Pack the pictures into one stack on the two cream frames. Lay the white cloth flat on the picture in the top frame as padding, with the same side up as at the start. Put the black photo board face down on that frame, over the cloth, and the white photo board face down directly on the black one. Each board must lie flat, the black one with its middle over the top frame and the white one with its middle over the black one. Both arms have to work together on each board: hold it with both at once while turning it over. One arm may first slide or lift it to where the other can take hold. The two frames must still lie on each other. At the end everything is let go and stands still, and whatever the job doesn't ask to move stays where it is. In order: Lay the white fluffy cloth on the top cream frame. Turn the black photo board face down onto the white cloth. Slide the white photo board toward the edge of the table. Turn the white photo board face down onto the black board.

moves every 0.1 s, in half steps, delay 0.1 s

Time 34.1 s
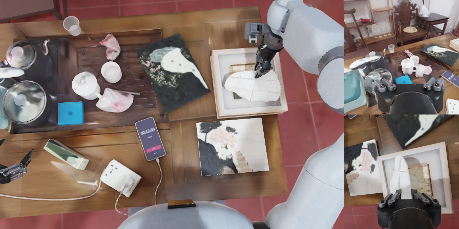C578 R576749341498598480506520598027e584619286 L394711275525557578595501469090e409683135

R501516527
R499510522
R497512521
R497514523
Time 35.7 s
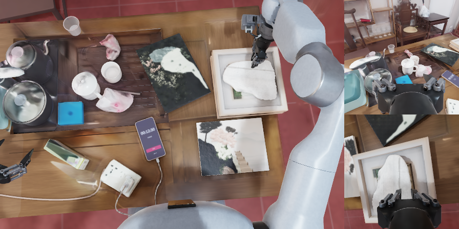C578 R578763356498598480506520598027e581640296 L394711275525557578595501469090e409683135

R496512514
R497510512
R497508512
R496506509
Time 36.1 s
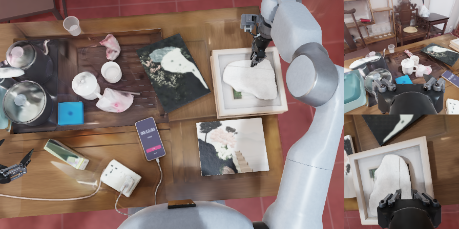C578 R578765358498598480506520598027e580643297 L394711275525557578595501469090e409683135

R496506509
R496506509
R496504509
R494504508
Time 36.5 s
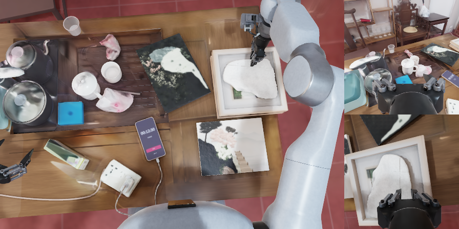C578 R578767359498598480506520598027e580646297 L394711275525557578595501469090e409683135

R494506508e506512501
R495506507e506512501
R497506507
R500506509
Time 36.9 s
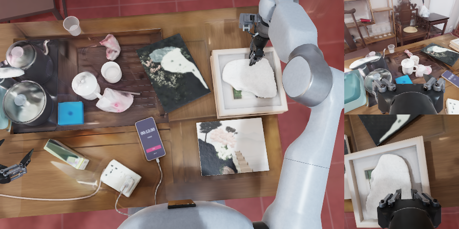C578 R577768360498598480506520598027e580648298 L394711275525557578595501469090e409683135

R500508509
R497506507
R495504507
R496502505
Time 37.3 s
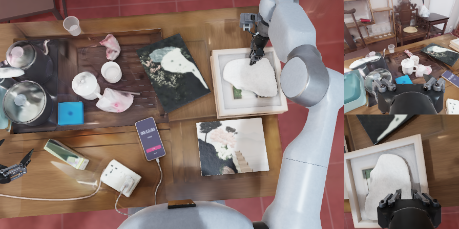C578 R578769361498598480506520598027e580651298 L394711275525557578595501469090e409683135

R494502504
R495502502
R495500502
R495500502
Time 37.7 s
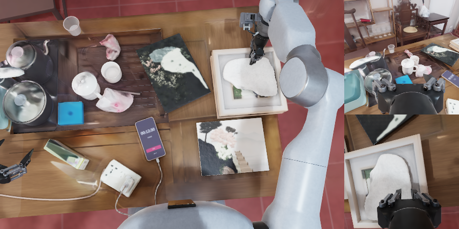C578 R578769361498598480506520598027e579651298 L394711275525557578595501469090e409683135

R495500502
R496502500
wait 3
R498500499500502500514
R500500500500502500512
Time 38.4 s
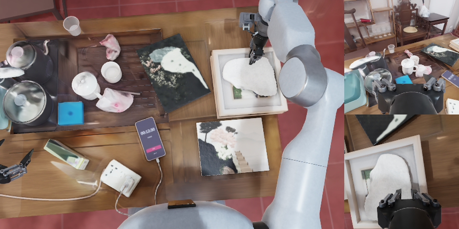C578 R577769362498598480506520598029e579651298 L394711275525557578595501469090e409683135

R501500498500500500509
hold
hold
hold
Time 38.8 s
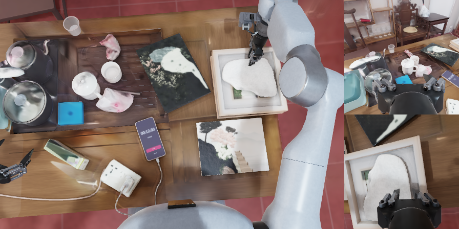C578 R577769362498598480506520598037e579650298 L394711275525557578595501469090e409683135

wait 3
R503478499
R503454499
R513432495505500498500
R525428489510500498500
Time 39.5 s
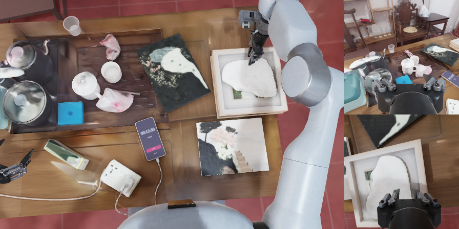C578 R577762361498598482505518598038e581643296 L394711275525557578595501469090e409683135

R534426473513498499500
R539424465516498498500
R542420459516498498500
R538420458516496498500
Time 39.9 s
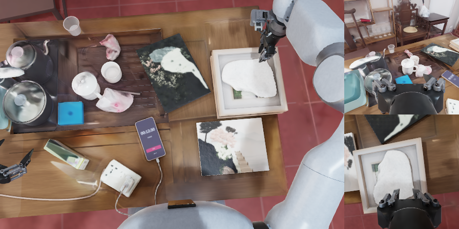C578 R583747357499600494503506600038e589626287 L394711275525557578595501469090e409683135

R525452472509498500500
R509484484
R505502493
R507500499
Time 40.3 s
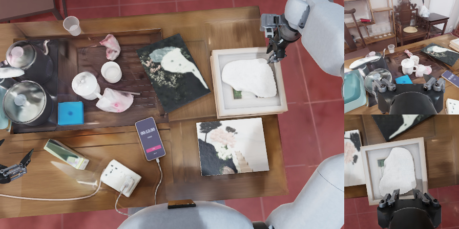C578 R586742353499600498502502600038e594617280 L394711275525557578595501469090e409683135

R509498500
R509498500
R506498501
hold
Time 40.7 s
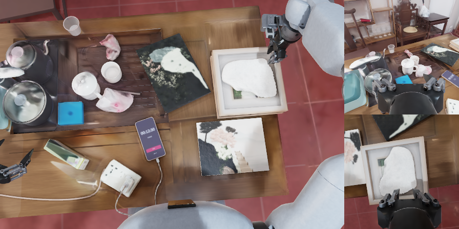C578 R586742353499600498502502600038e594617280 L394711275525557578595501469090e409683135

hold
L501500503e497498503
L506498511500502496500e486494507
L515494526501506492500e470486518
L518494538501506487500e455480528
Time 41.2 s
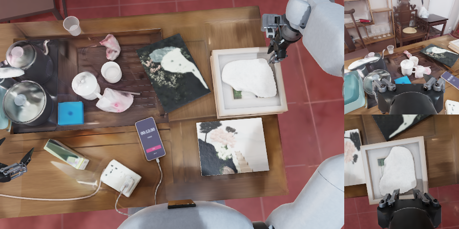C578 R587742353500600498502502600038e594617280 L396710278528555578595498467090e406681137

L524496550499508482500e444474539
L530498561499508478500e434468550
L535500570497508477500e429464563
L540504574494508473500e426462574
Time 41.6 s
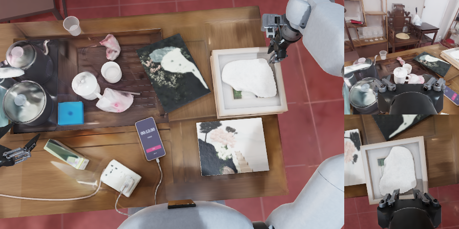C578 R587742353500600498502502600038e594617280 L402709290540550577591484462090e394675147

L547508582491508470500e424460589
L549518587486506468500e426460603
L556528592483506469500e430460615
L559540594479504469500e438464626
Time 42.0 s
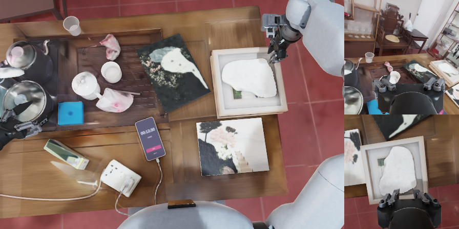C578 R587742353500600498502502600038e594617280 L413710308555544571583460460090e380668167

L566552592474500469500e449468635
L572562590471498472500e460474640
L578574587468498473500e472480647
L583584580467496477500e486488651
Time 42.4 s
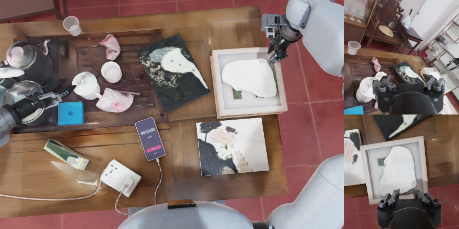C578 R587742353500600498502502600038e594617280 L428720328565544562571436471090e372662195

L588594573465496480500e500496649
L593598563464496482500e512498647
L592602554463494486500e523506641
L592608538464496488500e533512630
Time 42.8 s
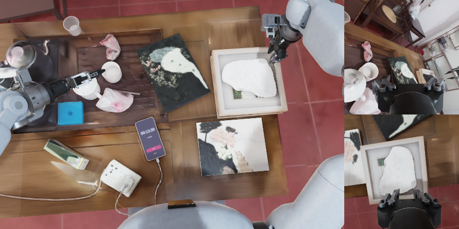C578 R587742353500600498502502600038e594617280 L447738342569549553561421492090e373662224

L592602529465496491500e539516620
L588600519467496494500e545518607
L583588510471496496500e547520593
L573582504473496497500e546520579
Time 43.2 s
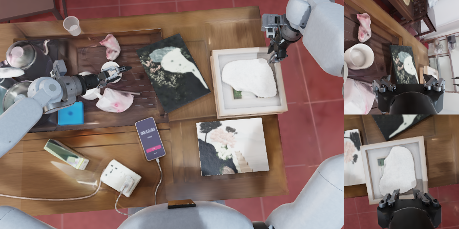C578 R587742353500600498502502600038e594617280 L466757347571556543556418513090e381665246

L564568499477498498500e541518566
L552556496482500501500e537516551
L538540497487500501500e528512536
L521524498493498501500e515506520
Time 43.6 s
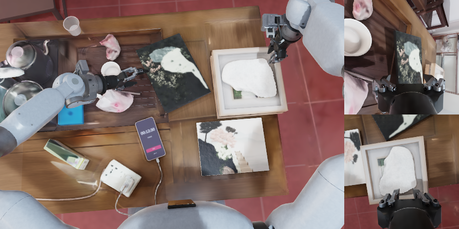C578 R587742353500600498502502600038e594617280 L477768347571560536555420524090e387668257

L507512499e506502507
L501504498
hold
hold
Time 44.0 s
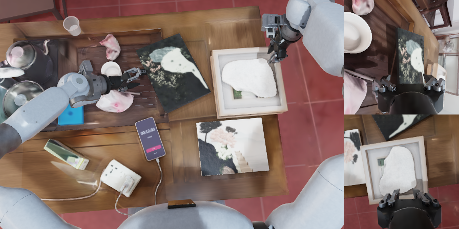C578 R587742353500600498502502600038e594617280 L478769347570561536555421525090e389668259

hold
L507510499498500499462
L514520502498500499462
L516526503500500500472
L515524505500500500491
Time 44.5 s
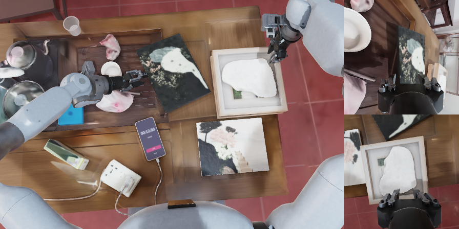C578 R587742353500600498502502600038e594617280 L480772347571561536555421526053e390670260

L510514502
L508512506
L509512508
L514514508
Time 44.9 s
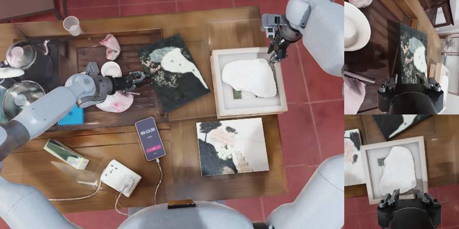C578 R587742353500600498502502600038e594617280 L482775348571561536555421526052e393671262

L512508507
L510508507e512498512
L508508508e512498512
L507510505
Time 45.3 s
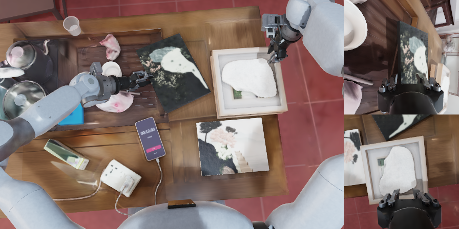C578 R587742353500600498502502600038e594617280 L485777349571561535555421526052e395673264

L506508507
L507508503
L507506505
L505504504
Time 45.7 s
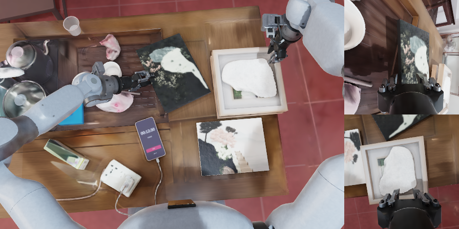C578 R587742353500600498502502600038e594617280 L486779350571561536555421526052e396673266

L505504504
L507504505
L507504505
L507504505
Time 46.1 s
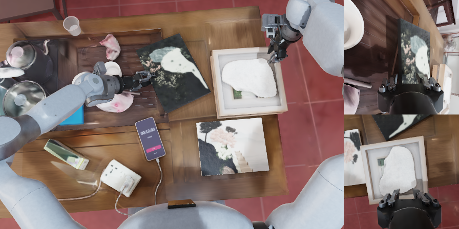C578 R587742353500600498502502600038e594617280 L487780350571561535555421526052e397674267

L506506507
L508504506
L507504505
L507504505
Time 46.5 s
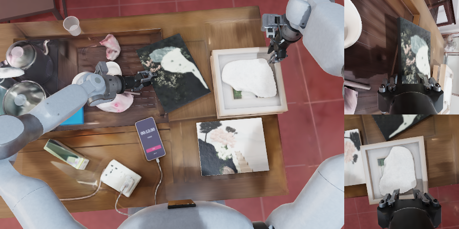C578 R587742353500600498502502600038e594617280 L488781351571561535555421526052e398675268

L504504506
L503500503501498498460
L501500503501498498460
L502500501500500500460
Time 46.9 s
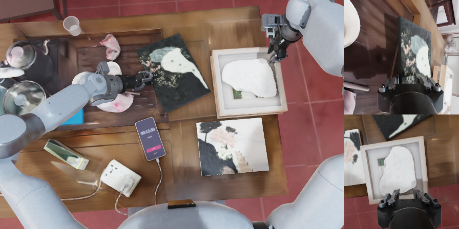C578 R587742353500600498502502600038e594617280 L490780351571560536554420526037e399675268

L496506498499500502464
L496506498499500502464
L496506498499500502464
L496504498
L496504498
L496504498
L496504498
L496504498
L496504498
L496504498
L496504498
L496480498
L496456498
